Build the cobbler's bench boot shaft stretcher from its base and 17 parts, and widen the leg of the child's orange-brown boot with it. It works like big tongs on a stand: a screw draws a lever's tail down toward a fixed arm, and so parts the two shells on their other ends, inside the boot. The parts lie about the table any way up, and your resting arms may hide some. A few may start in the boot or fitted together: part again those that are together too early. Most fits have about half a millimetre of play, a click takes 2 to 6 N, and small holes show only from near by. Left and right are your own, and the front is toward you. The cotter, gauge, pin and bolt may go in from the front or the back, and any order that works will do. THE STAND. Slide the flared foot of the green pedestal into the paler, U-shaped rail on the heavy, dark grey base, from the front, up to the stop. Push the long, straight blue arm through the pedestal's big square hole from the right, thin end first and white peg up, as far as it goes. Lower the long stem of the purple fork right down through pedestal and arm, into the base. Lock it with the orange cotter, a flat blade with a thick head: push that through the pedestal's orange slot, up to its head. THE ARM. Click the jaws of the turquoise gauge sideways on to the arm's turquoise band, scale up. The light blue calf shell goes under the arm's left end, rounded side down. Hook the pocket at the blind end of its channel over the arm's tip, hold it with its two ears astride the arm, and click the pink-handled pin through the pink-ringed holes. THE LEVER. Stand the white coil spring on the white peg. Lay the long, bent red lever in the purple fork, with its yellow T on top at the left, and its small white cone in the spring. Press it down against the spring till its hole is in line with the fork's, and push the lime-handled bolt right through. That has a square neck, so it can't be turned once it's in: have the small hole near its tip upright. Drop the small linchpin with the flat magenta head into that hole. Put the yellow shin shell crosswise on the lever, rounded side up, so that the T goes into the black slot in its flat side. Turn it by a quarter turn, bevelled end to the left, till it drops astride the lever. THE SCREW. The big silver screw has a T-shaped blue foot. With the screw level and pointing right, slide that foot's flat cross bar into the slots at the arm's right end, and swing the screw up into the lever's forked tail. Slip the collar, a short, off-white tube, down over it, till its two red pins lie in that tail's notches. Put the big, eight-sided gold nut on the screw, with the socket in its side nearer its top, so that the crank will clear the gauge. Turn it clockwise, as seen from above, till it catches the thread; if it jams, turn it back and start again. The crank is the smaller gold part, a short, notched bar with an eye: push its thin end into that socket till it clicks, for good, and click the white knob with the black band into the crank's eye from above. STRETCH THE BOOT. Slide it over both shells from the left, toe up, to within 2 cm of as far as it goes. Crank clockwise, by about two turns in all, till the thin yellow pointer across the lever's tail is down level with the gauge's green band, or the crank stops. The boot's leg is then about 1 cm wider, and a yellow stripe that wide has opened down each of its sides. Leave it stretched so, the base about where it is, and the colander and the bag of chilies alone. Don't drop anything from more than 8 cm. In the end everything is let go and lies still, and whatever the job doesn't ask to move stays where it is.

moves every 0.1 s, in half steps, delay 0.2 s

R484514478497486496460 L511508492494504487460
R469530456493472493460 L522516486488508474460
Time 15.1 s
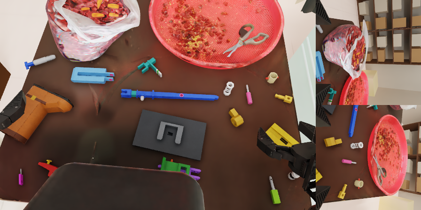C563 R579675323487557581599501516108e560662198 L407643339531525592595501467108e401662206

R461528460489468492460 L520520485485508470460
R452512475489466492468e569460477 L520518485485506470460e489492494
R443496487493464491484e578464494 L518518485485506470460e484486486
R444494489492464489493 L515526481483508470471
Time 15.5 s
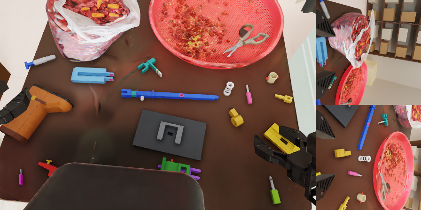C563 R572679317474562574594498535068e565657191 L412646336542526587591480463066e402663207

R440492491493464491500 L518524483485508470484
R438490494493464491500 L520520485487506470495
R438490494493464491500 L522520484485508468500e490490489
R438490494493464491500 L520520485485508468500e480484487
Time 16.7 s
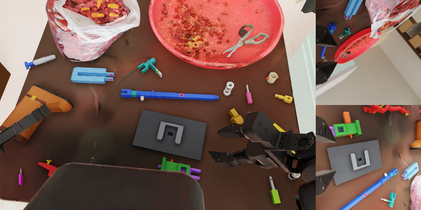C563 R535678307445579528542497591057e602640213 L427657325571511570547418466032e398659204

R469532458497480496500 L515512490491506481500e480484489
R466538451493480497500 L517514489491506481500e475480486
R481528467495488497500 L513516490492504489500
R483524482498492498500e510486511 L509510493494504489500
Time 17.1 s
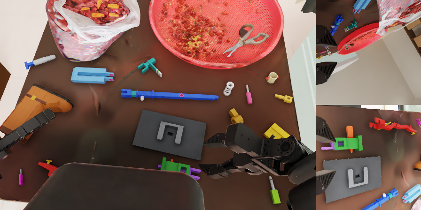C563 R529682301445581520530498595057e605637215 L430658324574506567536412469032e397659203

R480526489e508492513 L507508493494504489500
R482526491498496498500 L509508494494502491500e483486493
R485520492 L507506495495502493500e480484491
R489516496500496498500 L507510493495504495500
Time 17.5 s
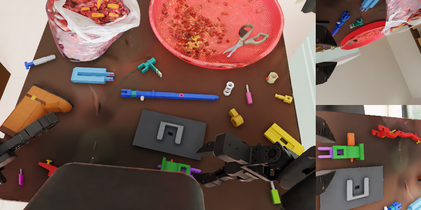C563 R524689296445582514524500597057e607634217 L432661322576503564526408472032e395657202

R491512497 L505508495497502494500
R494510499 L506504497
R494510499 L504504497497502496500e487488496
R494510499500498500500 L504504497497502494500e483486497
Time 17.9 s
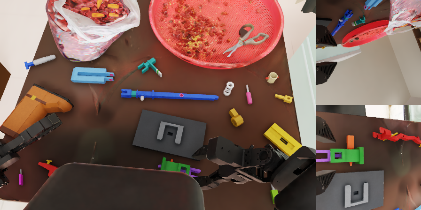C563 R522692295445583512522500598057e607635219 L433662321577501563522406474032e393655201

R492510499 L503506495
R496508501 L504504497
hold
hold
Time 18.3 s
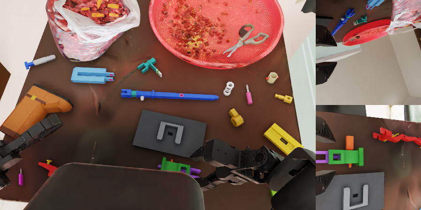C563 R520694294445583511521501598057e606635219 L433662321578500563520405475032e391654201

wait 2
R490514504502498500507
R479530505500498500507
R476534504498500500506
R479528505
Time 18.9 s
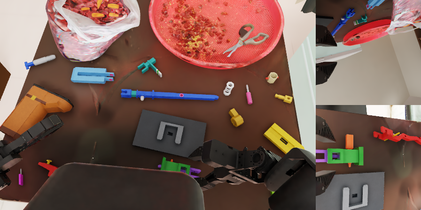C563 R519696295445583512520500598060e606636220 L434662321578500563520405475032e391654201

R482524503
R490514500
R492510499
R492510503
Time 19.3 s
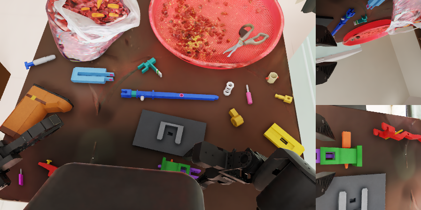C563 R515702296445583511521500598064e604640223 L434662321578500563520405475032e391654201

R490510502
R492510501
R492510501
R492510501
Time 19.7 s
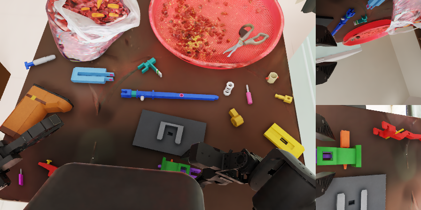C563 R514704296445583511521500598064e603641223 L434662321578500563520405475032e391654201

R492508501
R496504501
hold
hold
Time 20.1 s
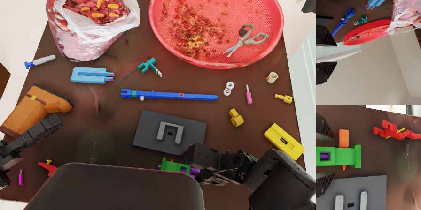C563 R513706296445583511521500598064e602642224 L434662321578500563520405475032e391654201

hold
R500500502500500502460
R500500502500500502460
R500502498500500500467
R500500498500500500485
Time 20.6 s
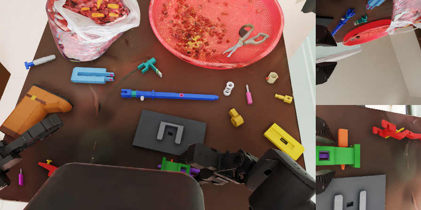C563 R513706297445582512520500598046e602643224 L434662321578500563520405475032e391654201

R500500498500500500489
R500500498500500500489
R500500500500500500489
hold
R496470501500498500490
R492440501502496500490
R489428510506496499490
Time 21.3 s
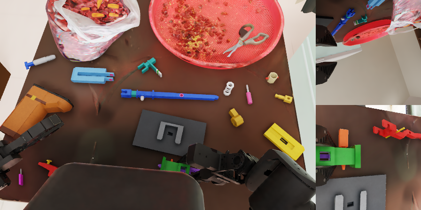C563 R513705296445583511521501598034e602642224 L434662321578500563520405475032e391654201

R472438515508486499490
R453444522512476496490
R459458521512480496490 Le489490498
R454464530512478498490 Le487488496
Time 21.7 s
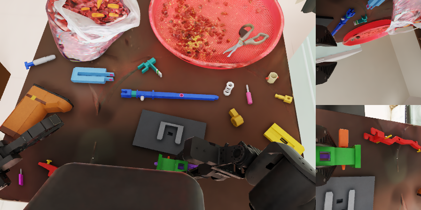C563 R509694296446583509514499599034e602642232 L434662321578500563520405475032e391654201

R447470537514472496490
R463476532512482496490
R463478532509486494490
R452478540509482493490
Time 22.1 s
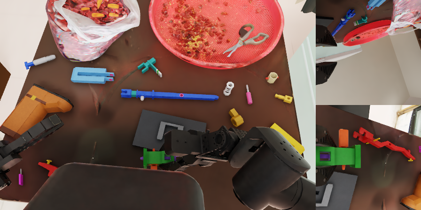C563 R500688301447584506497491600034e598643248 L434663321578500563520405475032e390653201

R450476542509480494490
R453476546507488495490 L522514486494502489500
R449476549507494493490 L543530475491506479500
R447474547507494493490 L546538472488506478500e513502490
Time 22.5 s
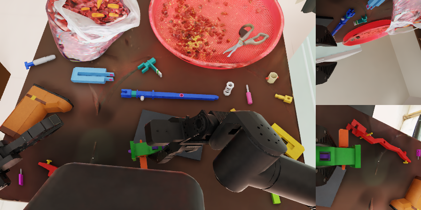C563 R492684308450587504486488598034e592642262 L434663320578499562518405476032e390653200

R449474547503498493490 L545536475489506480500e511500490
R451472548501504494490 L548538470489506480500
R453472546501504494490 L543536475489504481500
R470480529 L526522486492502489500
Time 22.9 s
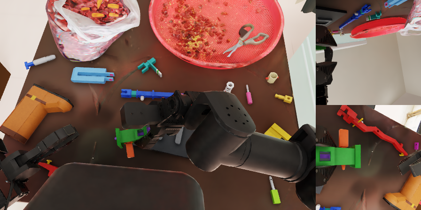C563 R482681317455589504484487598034e581640277 L444669315580491559502402482032e393654199

R478482526502504498490 L524512498497502492500e492498503
R480484525499506496490 L527508504497502494500e491500507
R477480524 L529510502497502494500
R483484521502502498490 L521506503497500496500
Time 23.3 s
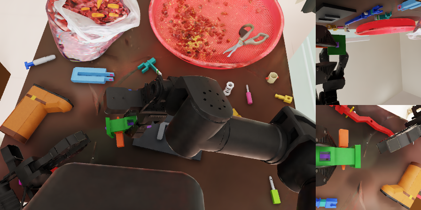C563 R476677323458590505486488598034e572637285 L450673313580487558494401486032e395655199

R486488516500504498490 L517504503497500496500
R488490512 L513502504e489498508
R490490512 L511504504499500496500e485498506
R490490512500502498490 L512506500
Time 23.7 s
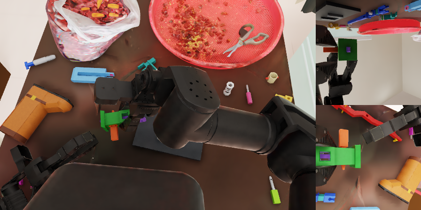C563 R473675326459591505489489599034e567634289 L454674313580485558491401487032e396656200

R489490510 L510506500
R489490510e483500507 L509504503498500498500
R493494507 L507502503
R494498503 L502502502
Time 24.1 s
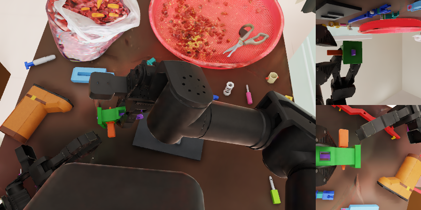C563 R471674328460592505490490599034e564633291 L457674313581484557489401488032e394655200

R498496502 Le492498503
R498496502 Le492498503
R499496504
R498496502
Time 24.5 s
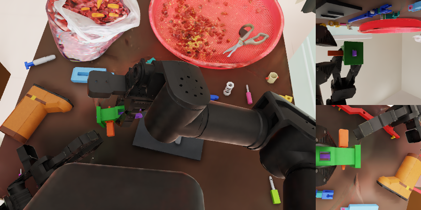C563 R470673328460592505489490599034e563633291 L457674314580484557489401489032e394656201

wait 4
L513498508
L523496515
L523490517
L514490510
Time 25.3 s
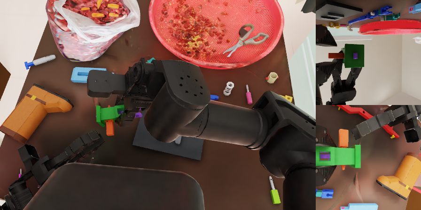C563 R470673328460591506489489599034e563633291 L459675314580485557489401489032e394656201

L511492508
L514494510e491500507
L514492510e489500510
L515494506
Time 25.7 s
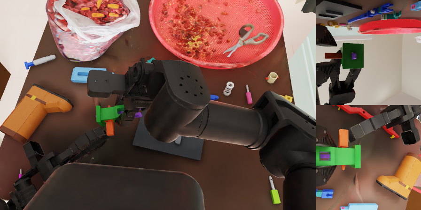C563 R470673328460591506489489599034e563633291 L461674317580485558489401489032e395657203

L513494508
L511494508
L509494507
L505494503
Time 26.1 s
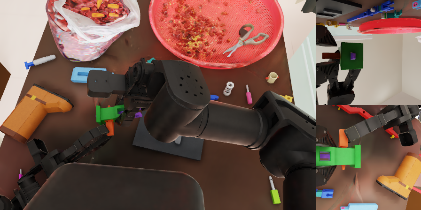C563 R470673328460591506489489599034e563633291 L464674318581485557489401489032e395658204

L502496502
L500496502
L500496502
L500496502
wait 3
L500500500500500500474
L500500500500500500474
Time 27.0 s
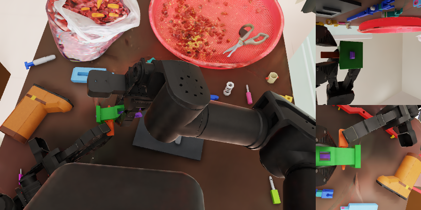C563 R470673328460591506489489599034e563633291 L465673319580485557489401489032e395658205

L500498500500500500482
L500502500500500502494
L500502500500500500494
L500500500500500500494
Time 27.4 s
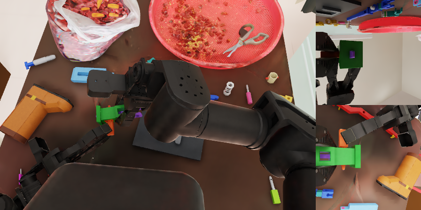C563 R470673328460591506490489599034e563633291 L465673319580484557489401489013e395658204

hold
L502502486
L504504471
L504504463
L504504463
L505504465
L504504471e487478482
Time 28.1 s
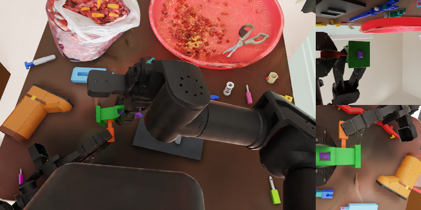C563 R470673328460591505489490599034e563633291 L465673313580484557489401488013e395656200

L503502477e484480486
L503502483
L504502485
L502502486
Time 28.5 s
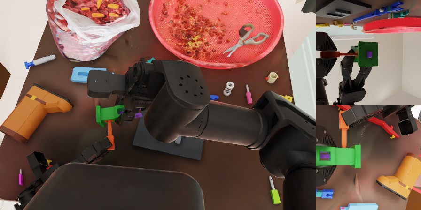C563 R470673328460591505489490599034e563633291 L466674308580484558489401489013e394653197

L502502486
L502500486
L502498486
L502498489
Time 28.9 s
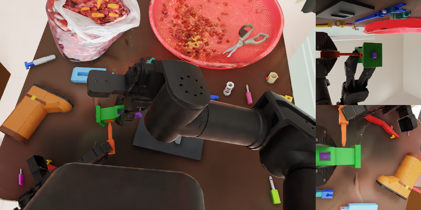C563 R470673328460591505489489599034e563633291 L466674306580485557489401489013e394651195

L501498496e488494500
Le488494502
L502498498
L502498498
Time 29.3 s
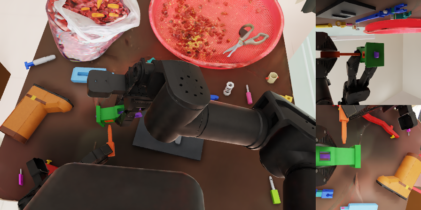C563 R470673328460591505489489599034e563633291 L466675304580485558489401489013e393650194

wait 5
R502504498512490500490 L499484482502506514490
R501506496525480502490 L498470464506514527490
R506512489527476502490 L487472472509518531490
R508512487527476502490 L480482489507518531490
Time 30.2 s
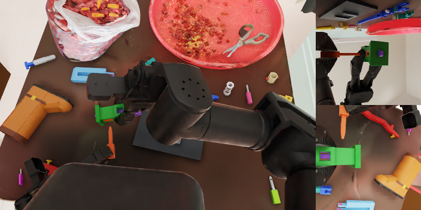C563 R470672329459590510485482597034e565634290 L466672302583489555495401488013e390647194

R508512489527476502490 L476486500509516531490
R508514489526476500490 L476488502509518531490
R508514489524476500490 L472490504509518531490
R506514487524476500490 L471490507509518533490
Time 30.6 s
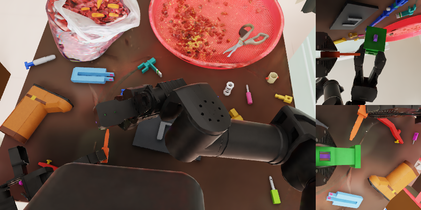C563 R470673328454587520470464588034e574636285 L464669299589504545513402483013e380640196

R509514491527476502490 L471490507509518533490
R508514489527476502490 L471490507511520531490
R511514490526476500490 L469492509511520531490
R508514489526476500490 L467492511511518531490
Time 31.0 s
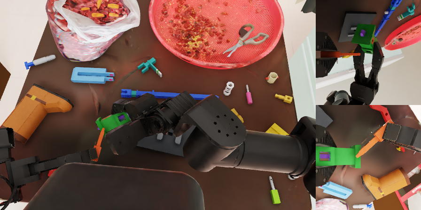C563 R470674326447580530455444569034e584635278 L458667299592525531533410473013e368633205

R509514491526478500490 L467490511511518529490
R509514491526476500490 L465490512511520529490
R509514491526476500490 L462490516513520528490
R511514494526478500490 L462490518513520528490
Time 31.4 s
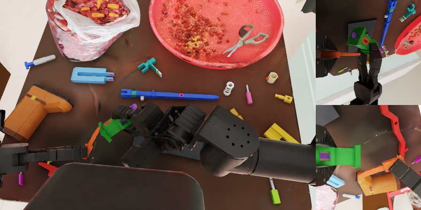C563 R470675325441573536446432550034e592632273 L453666300589540521545419463013e361627214

R509514494527478502490 L460490518515520528490
R511514494527476502490 L460488518515520528490
R511514494526478500490 L461488520514518526490
R512512496526478500490e513496482 L459488521516518526490
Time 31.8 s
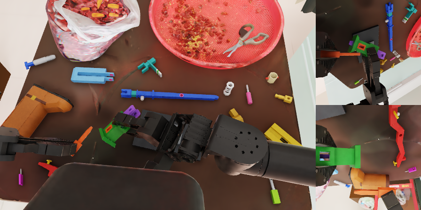C563 R471676322432562538440422520034e598629268 L445664302581558510554435447013e355620226

R509512494526476500490 L457490521518520525490
R510512498527478502490 L459492521520520525490
R508512497527478502490 L461496520520520523490
R510512496526478500490 L459498521520520521490
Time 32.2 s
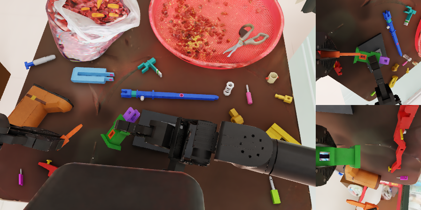C563 R471677321424553537441420492034e601627265 L436663305569572507556452432013e353616234

R510512496526478500490 L459508521522518521490
R508510497527478502490 L461516520523518521490
R507510495525478502490 L467536519523516519490
R508510497524480500490 L471554521521514517490
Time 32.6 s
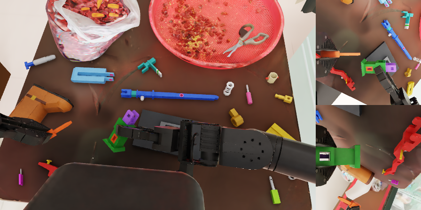C563 R472678319416544533446424465034e602626265 L427664310558581509551473418013e352613235

R508508501516488499490 L483542507512508510490
R506508499512490500490 L494546503505504505490
R506506497516486501490 L496560513507504505490
R506508497518484501490 L496572513505504505490
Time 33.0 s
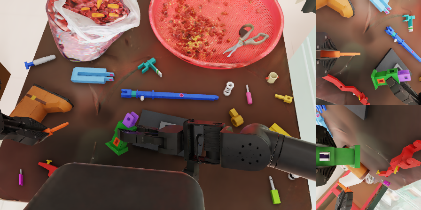C563 R472679318412538528453430446034e602625265 L422673314550585516546490412013e353613232

R504506499518486501490 L498572512505502505490
R502506498516486501490 L500574510505502505490
R502504498516484501490 L500572510505502505490
R502504502510492500490 L499544504
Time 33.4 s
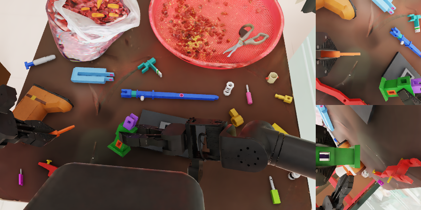C563 R473680317408534522461438432034e602625265 L422686318547586520544497410013e352613234

R502502502508494501490e499508496 L496538501
R502504498511492502490 L497542505
R502504500511492502490 L494544501
R502504500508494501490 L496536503500500502490
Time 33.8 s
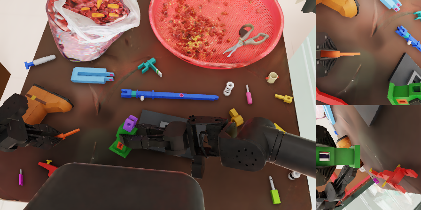C563 R473680316407531517467445423034e601626266 L422696319546586521543499410013e352612237

R502502500506496501490 L496530503
R500500500504496501490 L496524501
R500502500504496501490 L494520503
L496510503
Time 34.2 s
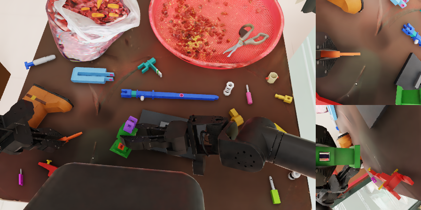C563 R473681316406530514472449419034e601627266 L422703319545587521542500409013e352612240

R502502498512490502490 L496504503
R503504493523480503490 L496500503
R503508495527478502490 L496500503
R504506497529478502490 L496500503
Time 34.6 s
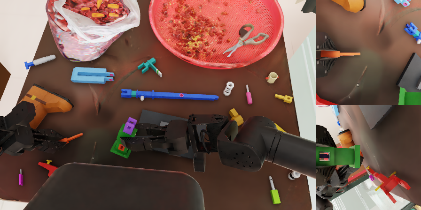C563 R473681315404528510478456413034e600627266 L422704319545587521542500409013e352612241

R503506495527476504490 L496500503
R503506495527476504490
R502506500516488501490
hold
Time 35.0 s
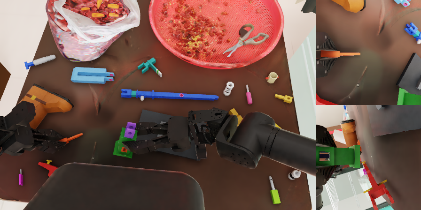C563 R474682313403525497496475403034e598628268 L422704319545587521542500409013e352612241

hold
hold
L500506500
L500512500
L501512496
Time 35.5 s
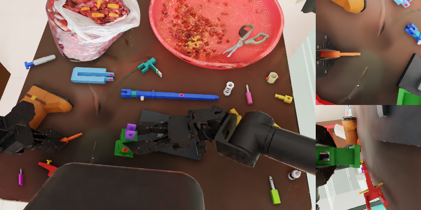C563 R474682313403525495499479402034e598629269 L422705319545587521543500410013e352612241

L503512495
L504514497
L502510498
L501506496
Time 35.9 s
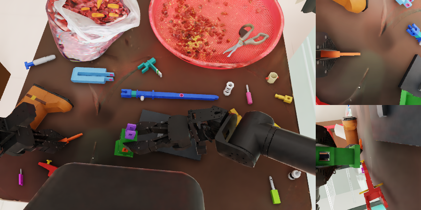C563 R474682313403525495499479402034e598629269 L421707319545587522543500410013e352612242

L504502497
L504502497
L501502496
L501502496
L501502496
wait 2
L500500500
hold
L500498500
L498496500
hold
L498496502
